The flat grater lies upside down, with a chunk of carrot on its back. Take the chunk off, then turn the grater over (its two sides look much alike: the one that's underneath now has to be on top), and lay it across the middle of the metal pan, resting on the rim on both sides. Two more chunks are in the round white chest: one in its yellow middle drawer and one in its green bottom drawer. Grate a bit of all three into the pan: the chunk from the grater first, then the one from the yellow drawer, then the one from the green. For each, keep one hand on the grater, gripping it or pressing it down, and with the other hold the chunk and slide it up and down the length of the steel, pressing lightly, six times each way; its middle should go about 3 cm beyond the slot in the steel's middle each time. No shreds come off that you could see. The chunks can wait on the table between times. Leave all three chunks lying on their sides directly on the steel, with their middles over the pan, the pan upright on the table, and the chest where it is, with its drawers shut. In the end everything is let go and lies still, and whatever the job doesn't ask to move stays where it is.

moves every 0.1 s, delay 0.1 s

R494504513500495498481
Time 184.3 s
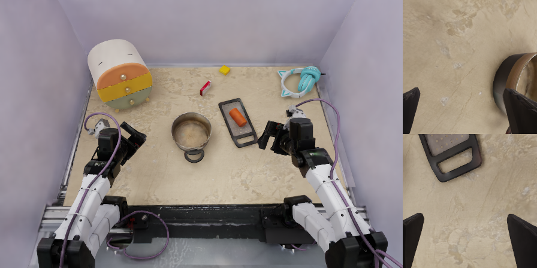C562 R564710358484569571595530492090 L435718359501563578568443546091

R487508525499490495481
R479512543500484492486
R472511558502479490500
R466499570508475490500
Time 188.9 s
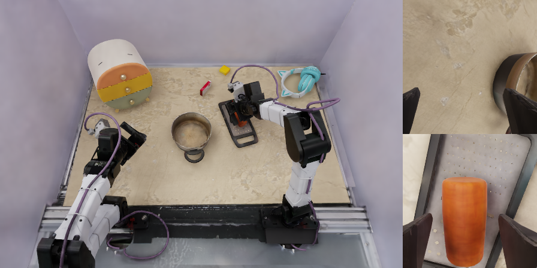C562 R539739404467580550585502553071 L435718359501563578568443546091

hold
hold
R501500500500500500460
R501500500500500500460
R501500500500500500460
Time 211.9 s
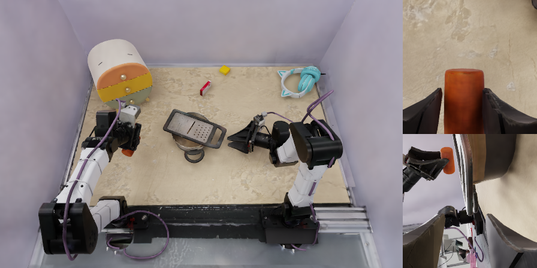C562 R527724366409517537515598490044 L433718365522574563594500467042

R483501511
R486496514504502500500
R488495514504502500500
R488495513503502501500
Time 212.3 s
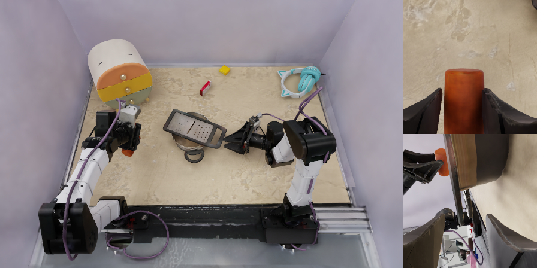C562 R523727367409519536516598488044 L433718365522574563594500467042

R488496512503501501500
R488496512503501501500
R488496512503501501500
R490494511504501501500
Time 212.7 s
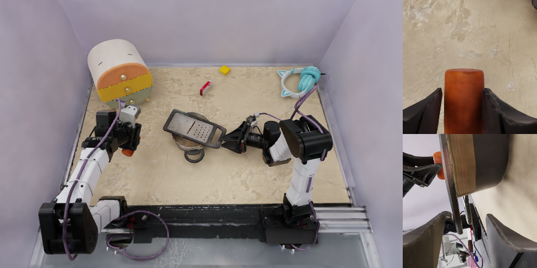C562 R520728368409519536516598488044 L433718365522574563594500467042

R493494509503501501500
R495493508503501501500
R495493508503501501500
R495493508504501501500
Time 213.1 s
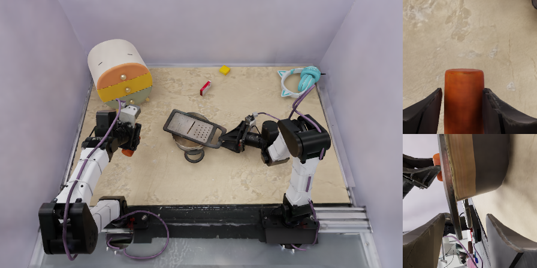C562 R519728369409519536516598488044 L433718365522574563594500467042

R495493507504501501500
R496494506503501501500
R498496504
R500498502
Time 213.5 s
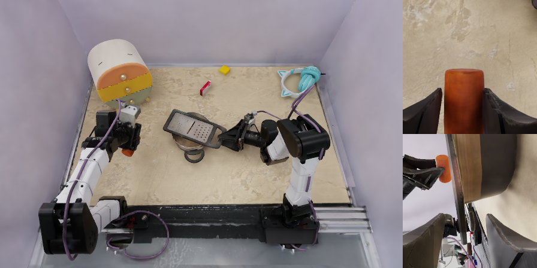C562 R518727370409518537515598491044 L433718365522574563594500467042

hold
hold
hold
R500500500500500500460
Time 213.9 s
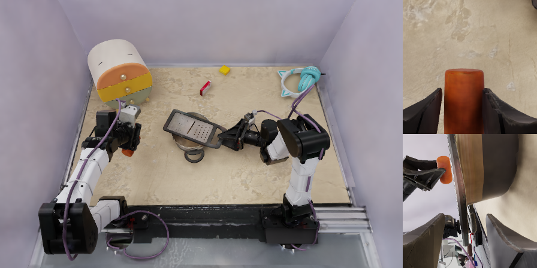C562 R518727371409517538515598491044 L433718365522574563594500467042

R500500500500500500460
R500500500500500500469
R500502499499500499493
R500502499499500499493
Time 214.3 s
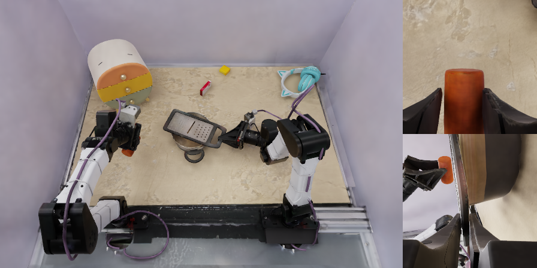C562 R518726371409517538514599492008 L433718365522574563594500467042

R500502499499500499493
R500490499500500501493
R500477499500500502493
R500458499501500504493
R500441499502500506493
R501434498503499507493
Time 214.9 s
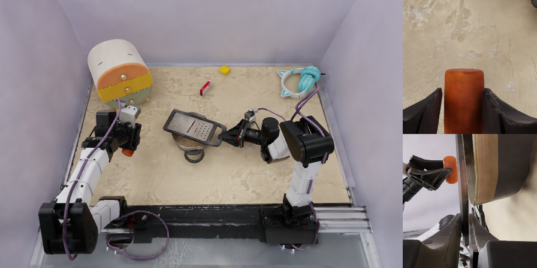C562 R518720371409515538513599493007 L433718365522574563594500467042

R501436498501499508494
R501447499500499507494
R500456500500499506494
R501471499521497496494
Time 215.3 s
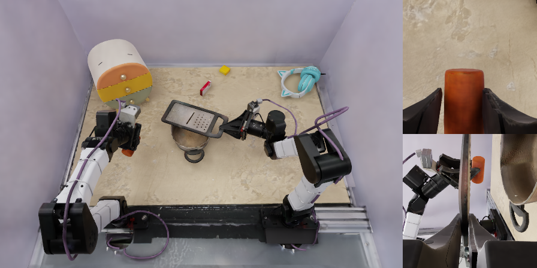C562 R518704371409509540507600495007 L433718364522574563594500467042

R501481499542495486494
R501486499561494478494
R501487499573493473494
R500488499578493471494
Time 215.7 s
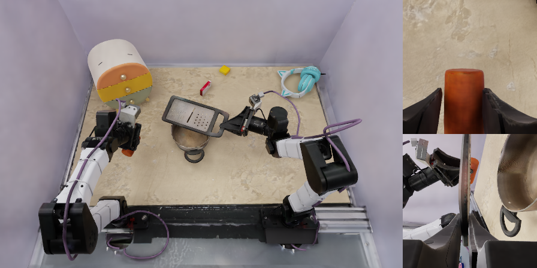C562 R518701371408508539519595525007 L433718364522574563594500467042

R499489501581493470494
R500490503582494469494
R501492504582495469494
R503494504582496469494
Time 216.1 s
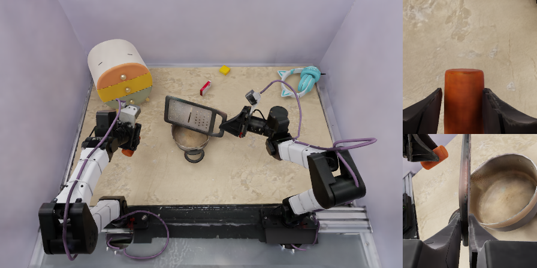C562 R517699370407507536535548581007 L433718364522574563594500467042

R504497503581496469494
R505499503581496469494
R504497504581496469494
R504493504582496469494
